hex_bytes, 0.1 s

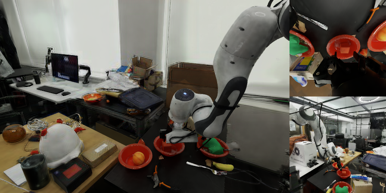R 146 508 651, -2 92 39, -100 1 -6, 70. Camera 611, 0 37 93, 100 -1 0

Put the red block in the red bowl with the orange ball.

805804803800800800346
